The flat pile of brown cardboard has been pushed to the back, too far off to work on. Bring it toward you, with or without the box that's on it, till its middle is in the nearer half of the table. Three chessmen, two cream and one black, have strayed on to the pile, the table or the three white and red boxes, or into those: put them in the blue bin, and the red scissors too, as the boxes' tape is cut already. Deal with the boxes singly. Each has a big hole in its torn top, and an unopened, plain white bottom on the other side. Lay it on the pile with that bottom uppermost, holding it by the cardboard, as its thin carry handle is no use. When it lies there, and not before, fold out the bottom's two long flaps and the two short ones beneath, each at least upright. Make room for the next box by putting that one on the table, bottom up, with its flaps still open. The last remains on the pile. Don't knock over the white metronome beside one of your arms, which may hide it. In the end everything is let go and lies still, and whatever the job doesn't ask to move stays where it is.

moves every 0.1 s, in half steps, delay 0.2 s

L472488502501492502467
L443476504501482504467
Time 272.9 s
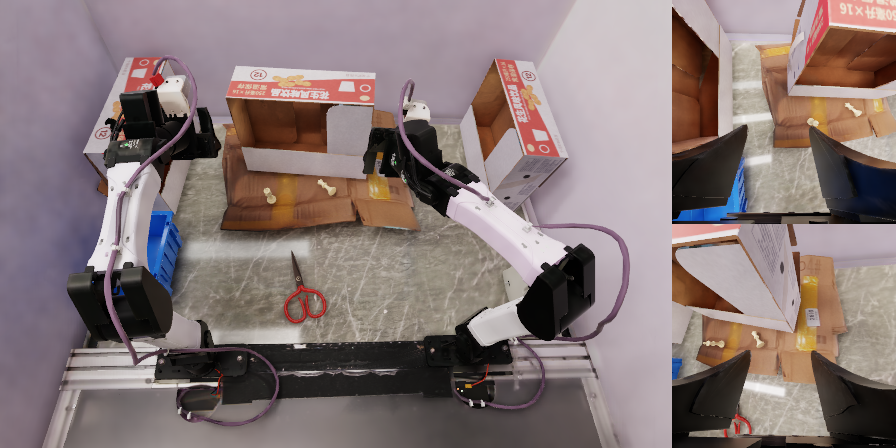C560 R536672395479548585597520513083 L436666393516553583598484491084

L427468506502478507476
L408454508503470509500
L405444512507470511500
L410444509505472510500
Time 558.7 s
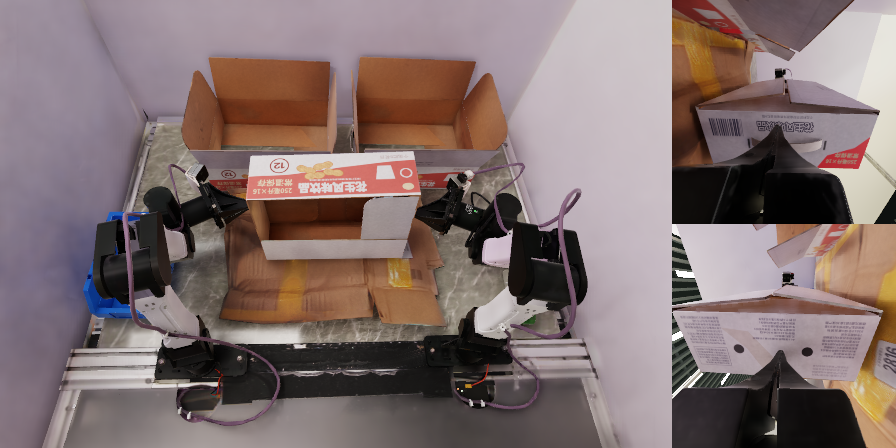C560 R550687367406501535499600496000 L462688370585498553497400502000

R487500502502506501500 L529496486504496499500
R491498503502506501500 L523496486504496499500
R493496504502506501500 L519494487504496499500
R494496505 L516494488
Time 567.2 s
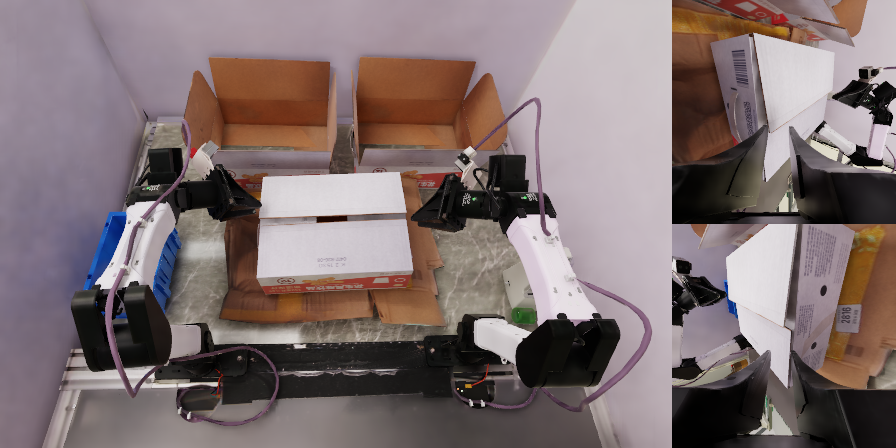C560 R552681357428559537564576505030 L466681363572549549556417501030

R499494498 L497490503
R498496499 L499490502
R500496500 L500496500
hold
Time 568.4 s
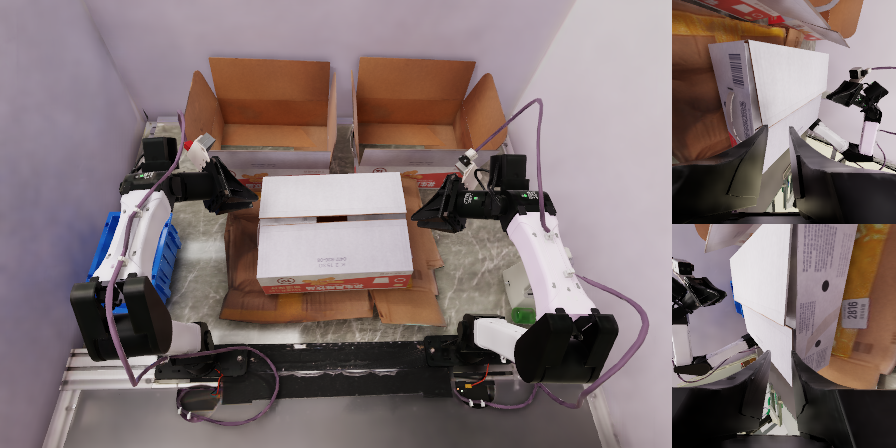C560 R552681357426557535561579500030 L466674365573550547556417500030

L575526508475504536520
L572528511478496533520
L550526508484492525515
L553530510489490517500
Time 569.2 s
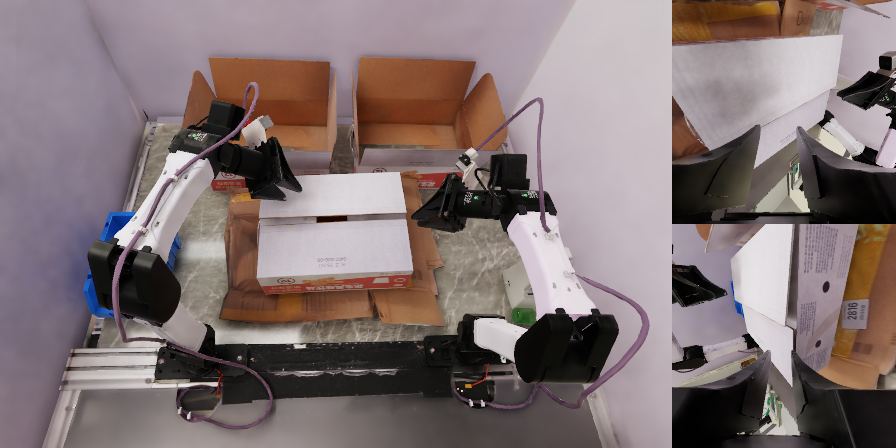C560 R552681357426557535561579500030 L489673367566569531573431498050

L509570517500488506500
L506572514500490506500
L507570512500492506500
L507552512501494504500
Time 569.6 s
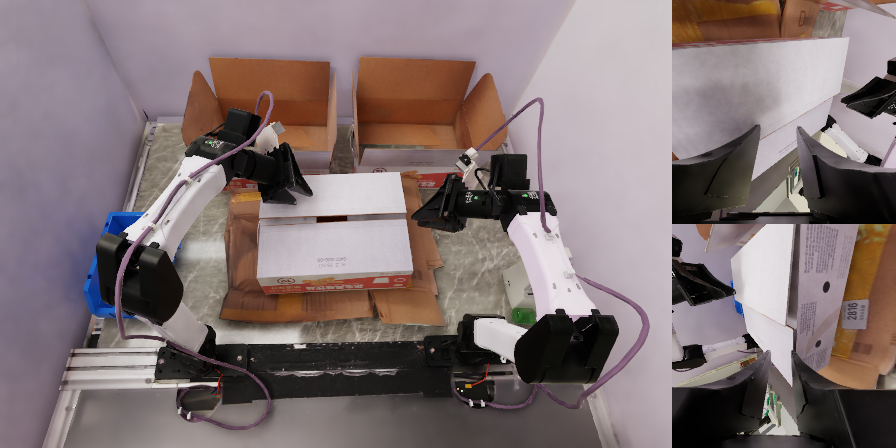C560 R552680357426557535561579501030 L493679368565569531573432500050

R495508494504500499500 L507536511501494504500
R491512487505500497500 L506528508501494504500
R488516484507502498500 L505526504500494506500
R486524483505502497500 L504528501498494506500
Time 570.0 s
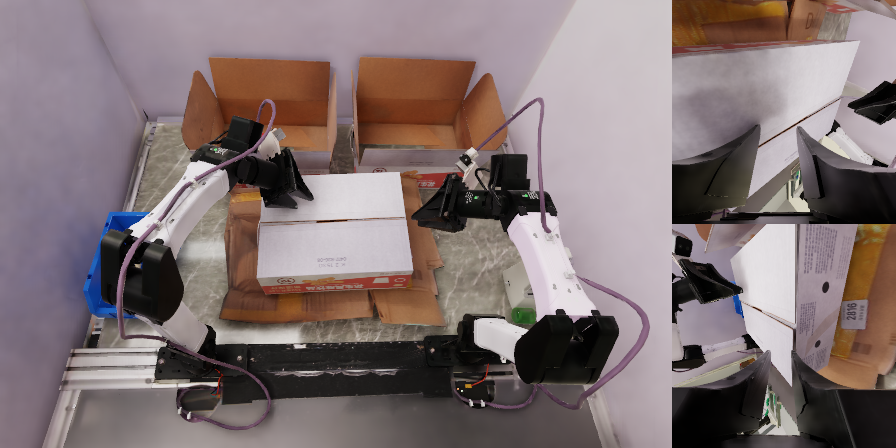C560 R552680357426557536562579501030 L493683369565569533573432500050

R490526493 L502528501498494506500
R489526501 L501526498496496505500
R488526507 L497524495496496507500
R484530506495504503500 L496524493494498507500
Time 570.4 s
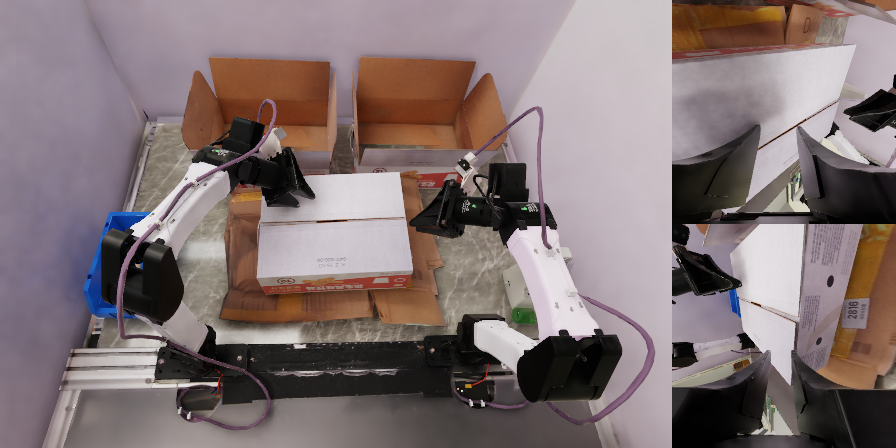C560 R551681354427557538563577506030 L494683370565568534572431500050

R486528504 L494524492494498507500
R490522505 L494524492494498507500
R494516507 L494522492493500508500
R494514505 L494522492493500508500
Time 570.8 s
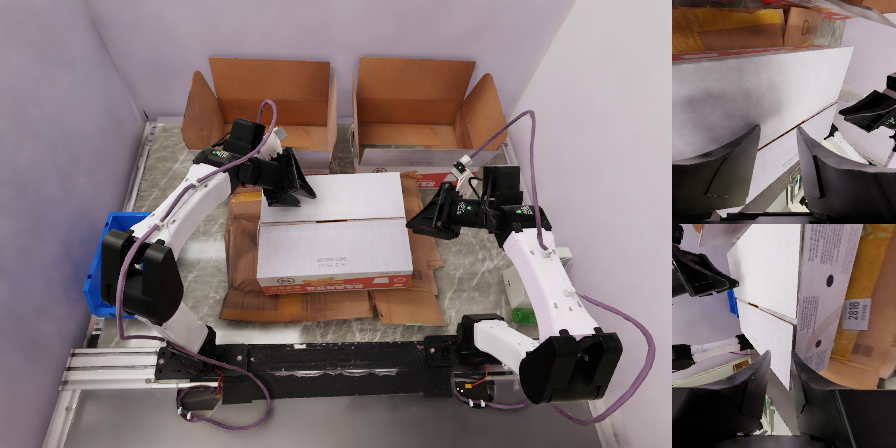C560 R549683354428557538564577505030 L494683370565567535572431500050

R495514503 L494522492493500508500
R494516500 L492522491493500508500
R494516500 L492522491493500508500
R496514501 L492522491493500508500
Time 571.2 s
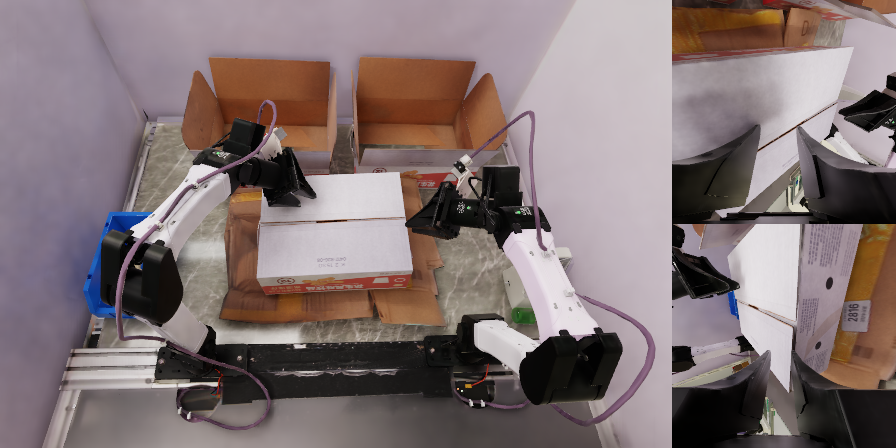C560 R549683355428557539563577505030 L494683370565567536572431499050

R498506501 L492522491493500508500
L492524491491500508500
L494522492493500508500
L492522491493500508500
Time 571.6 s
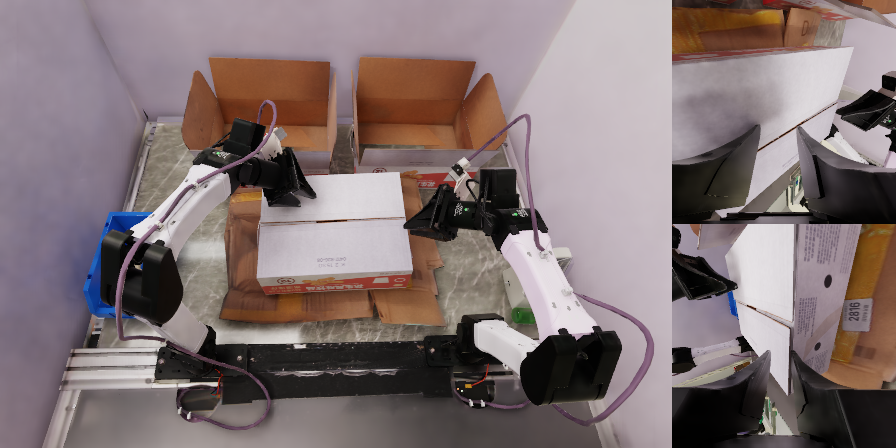C560 R548685355427557539563578503030 L494683370565567536572431499050

L492522491493500508500
L492522491491500508500
R496508499 L492522491491500508500
R492512500 L494522492491500508500
R487518500 L492522491493500508500
R487516502 L492522491493500508500
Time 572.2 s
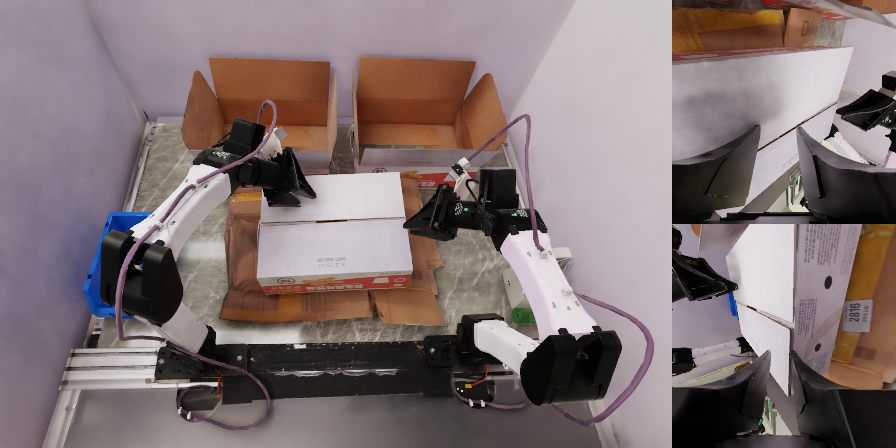C560 R548686355427557539563578503030 L494683370565567536572431499050

R491510503 L492522491491500508500
R491510503 L492522491491500508500
R488504505 L492522491491500508500
R484500504 L492522491491500508500
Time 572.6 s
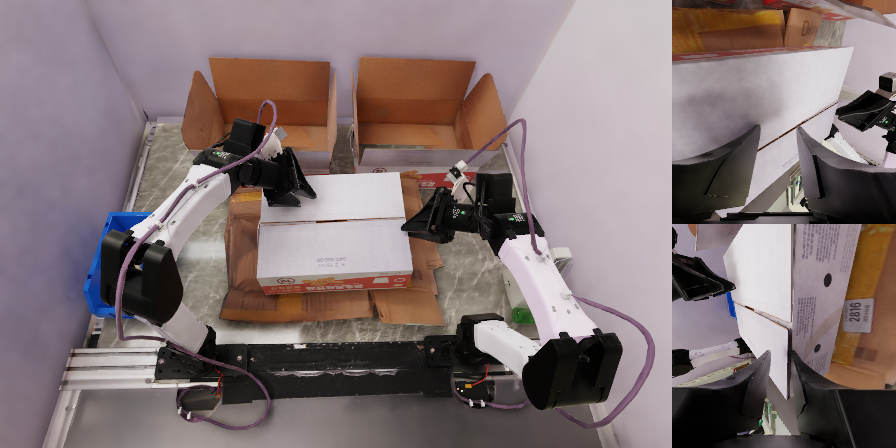C560 R547687354428557540563577503030 L494683370565567536572431499050

R482494503 L492522491492500506500
R479488502 L494522492492500506500
R477480501 L492522491491500508500
R477470501499494504500 L493522489491500508500
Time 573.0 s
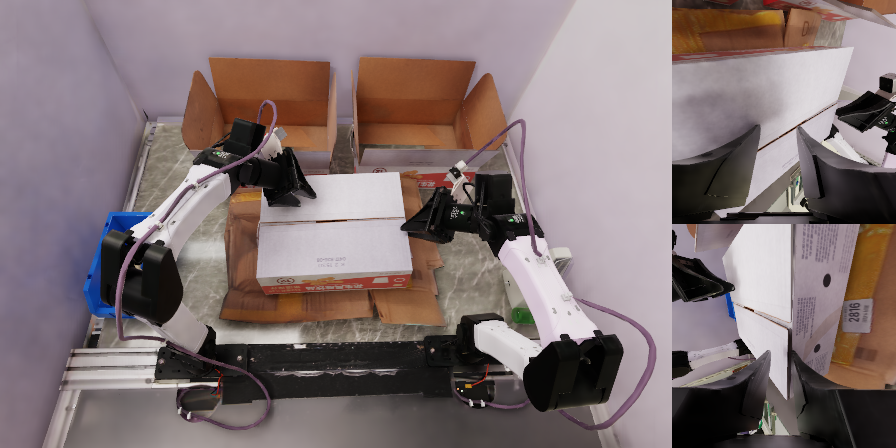C560 R547687354429558541564577503030 L494683370565567536572431499050

R477462500499494504500 L493524489491500508500
R477456500498494506500 L493524489491500508500
R484462499498496506500 L493524489491500508500
R492472500496498505500 L493524489491500508500
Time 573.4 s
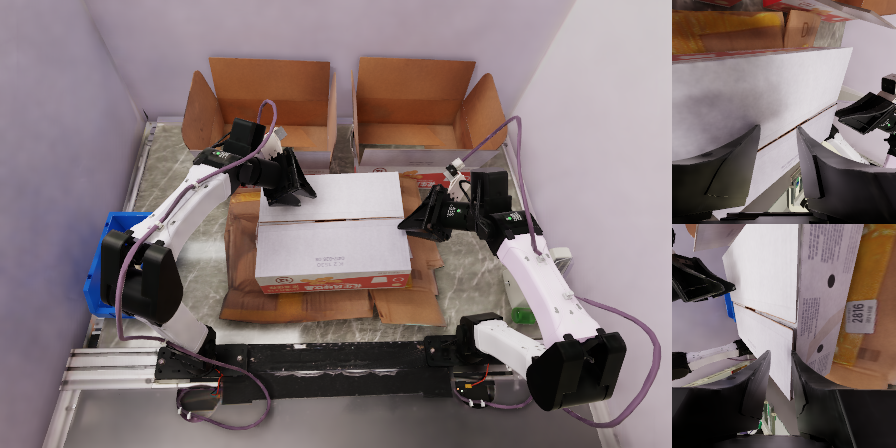C560 R545685354430558540565576504030 L494683371565567536572431499050

R494480498496498505500 L493524488489500507500
R494482498 L493524489489500507500
R494480498 L493524488489500507500
R494480498 L493524488489500507500
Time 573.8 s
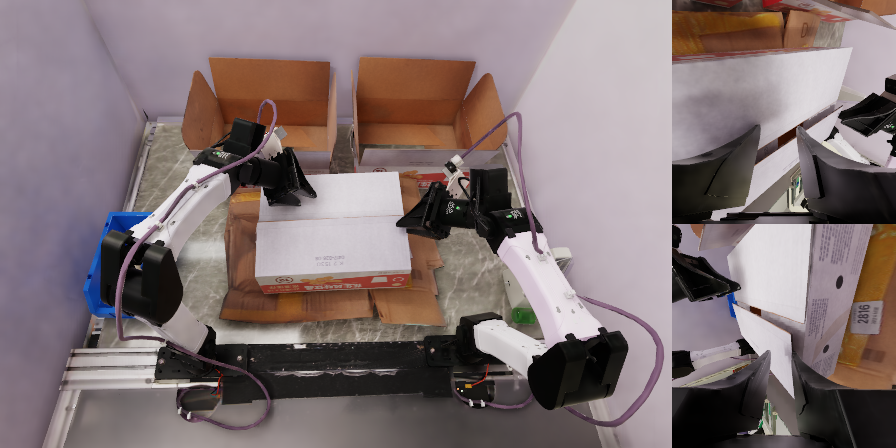C560 R544683355429558540564576504030 L494683371565567537572431499050

R494482498 L493524489489500507500
R494488498 L493524489489500507500
R495492496 L493524488489500507500
R497496497 L493524488489500507500
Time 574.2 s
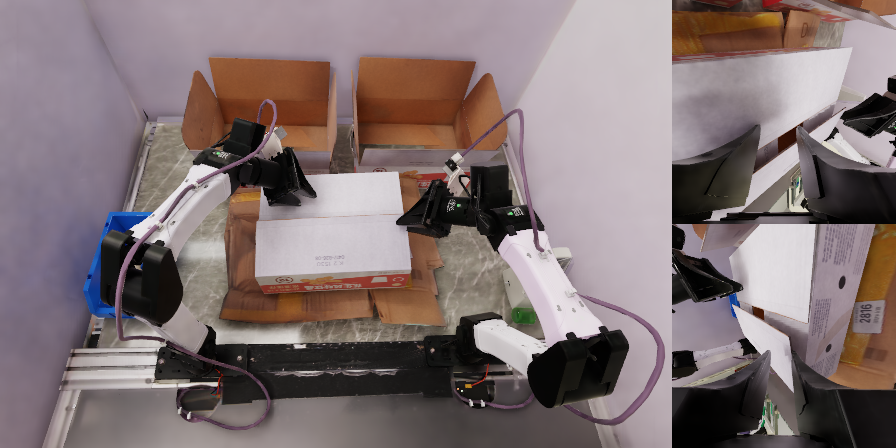C560 R544682355429558540564577503030 L495683371565567537572431499050

R497498497 L493524489489500507500
L493524488489500507500
L491524489489500507500
L493524489489500507500
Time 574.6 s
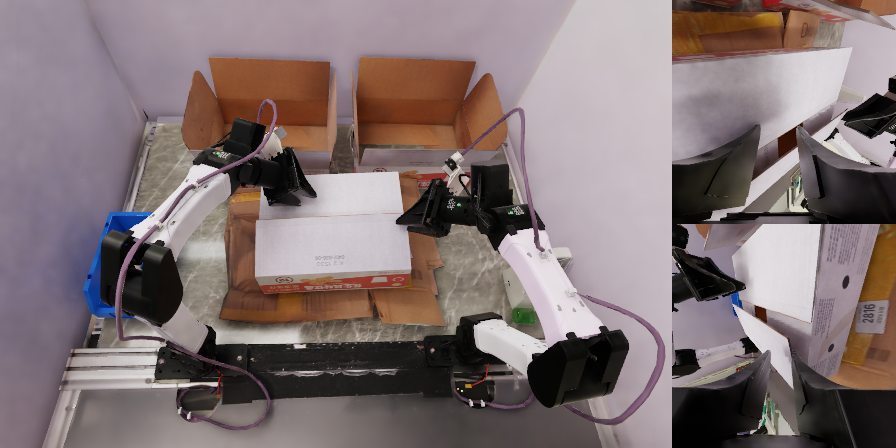C560 R544681355428557539563577503030 L495683371565567537572431499050

L491524487489500507500
L491524487489500507500
R504512501502504513510 L491524489489500507500
R506522502506508529510 L493524488489500507500
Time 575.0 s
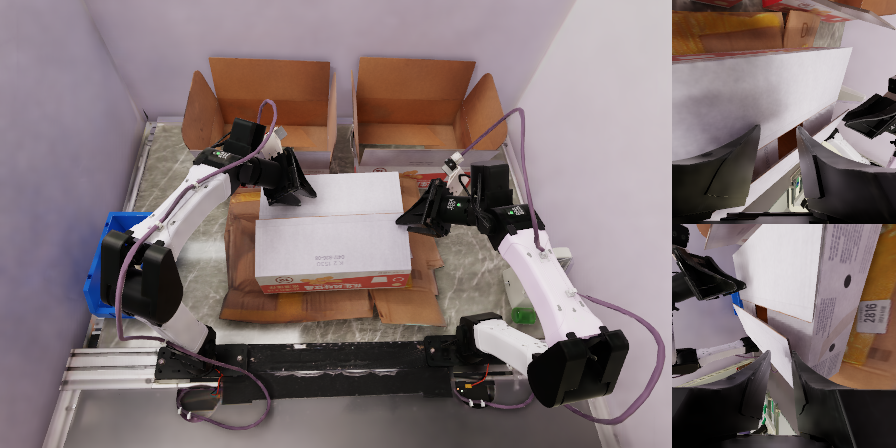C560 R543681354427557539563578503030 L495683371565567537572431499050

R492524500504508543518 L491524487489500507500
R480516505505508547511 L491524487489500507500
R476472505509504534508 L491524489489500507500
R486454504508506517500 L491524489489500507500
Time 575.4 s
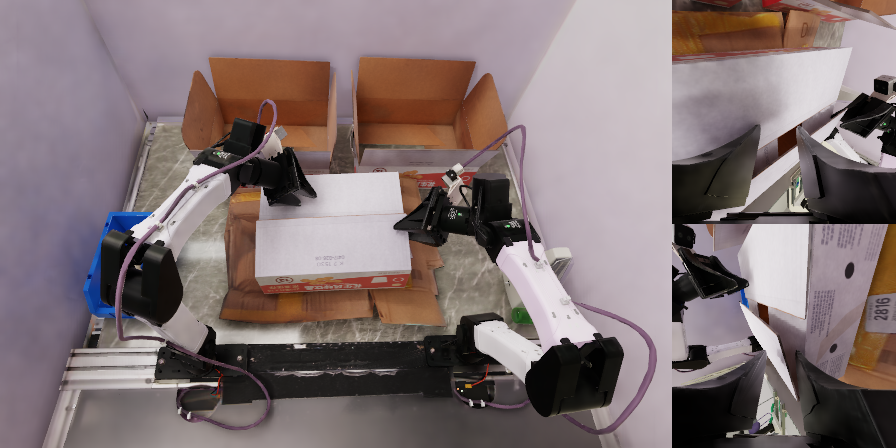C560 R542684352421547538552586501045 L495683371565567537572431499050

R493432496507506504534 L493522489492500506500
R497416489508506500534 L493522489492500506500
R497402474507506504525 L493522489492500506500
R497404462502508509500 L493522489490500505500
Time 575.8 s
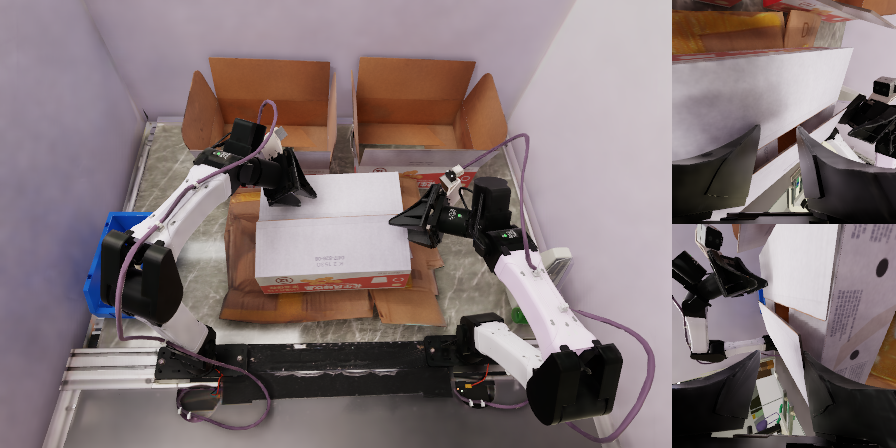C560 R539678352416538539542591502070 L495683371564567537572431499050

R499418441496508507500 L493522489490500505500
R501426427494508505500 L493522489490500505500
R505452435494510500500 L493522489490500505500
R510478453492512498500 L493522489490500505500
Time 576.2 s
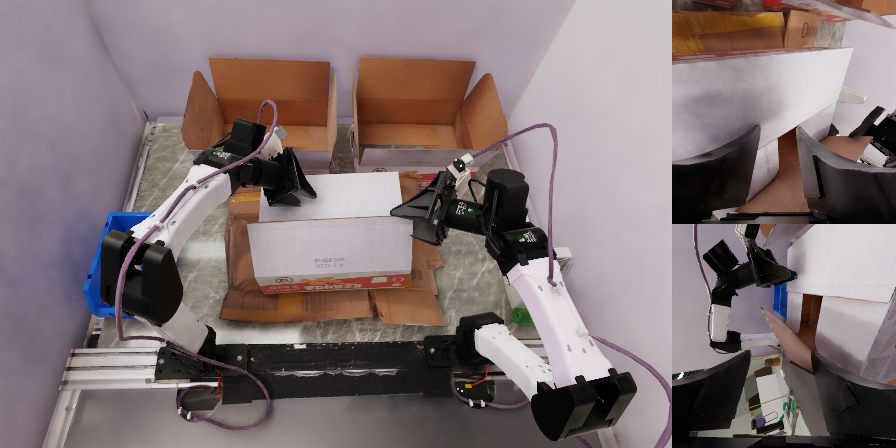C560 R537662345413531539537593507083 L495683371564567537572431499050

R512502474491514495500 L493522489490500505500
R512510489492516493500 L493522489490500505500
R509510497494514492500 L491522489490500505500
R509508497496514493500 L493522489490500505500
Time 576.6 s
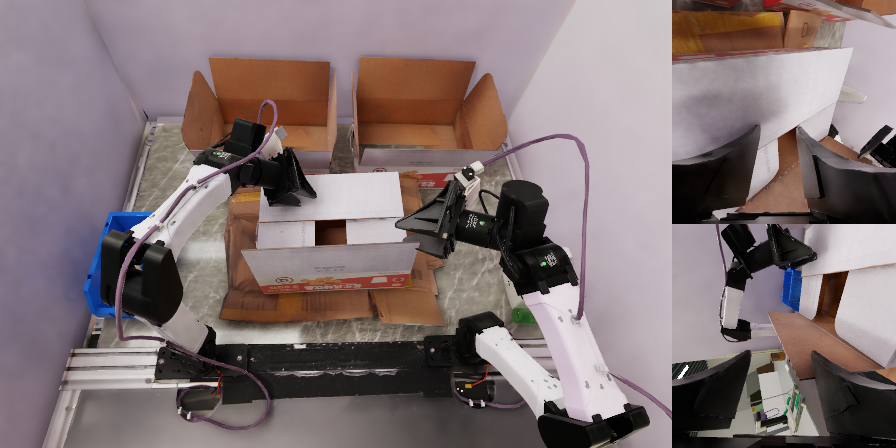C560 R537655334412529538534594508083 L495683371564567537572431499050

R511506497498514493500 L493522489490500505500
R511506497500514494500 L493522489490500505500
R511504497500514494500 L493522489490500505500
R510504503502514494500 L493522489490500505500
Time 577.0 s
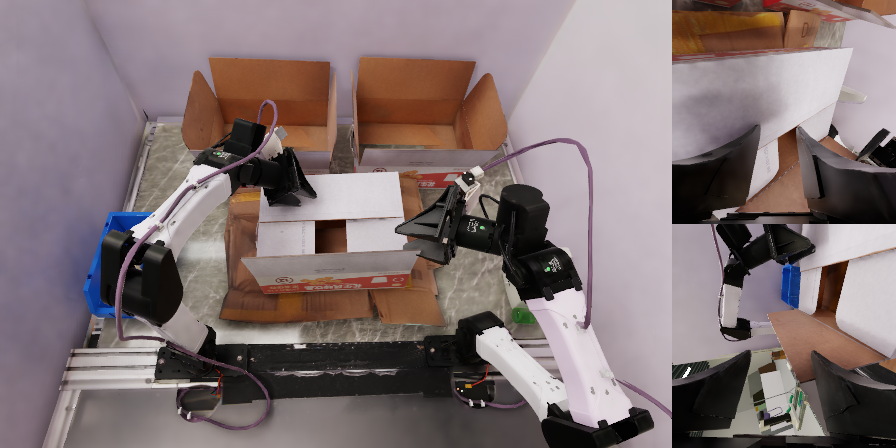C560 R537655331412530537535594506083 L495683371564567537572431499050

R510506509502514494500 L493522489490500505500
R511508514502514494500 L493522489490500505500
R510508515501514496500 L493522489490500505500
R510508515501512496500 L493522489490500505500
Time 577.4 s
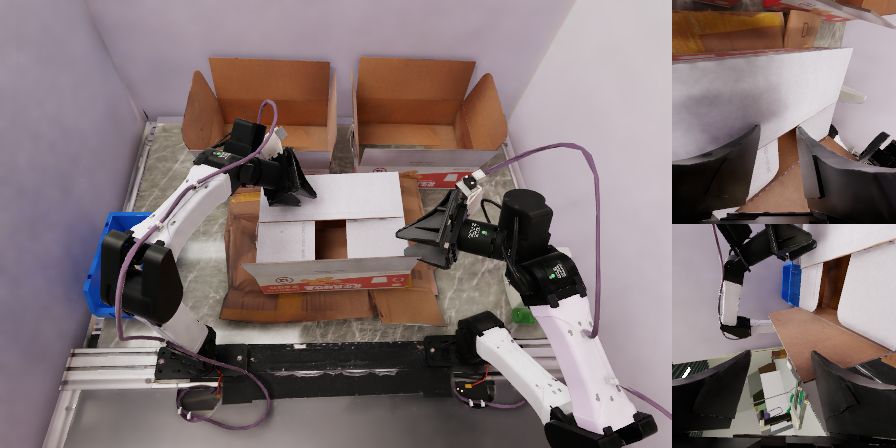C560 R537654329412531537535593506083 L495683371564567537572431499050

R510508515502512494500 L493522489490500505500
R508508515502510494500 L493522489490500505500
R507508512501508496500 L493522489490500505500
R505504510502506499500 L491522489490500505500
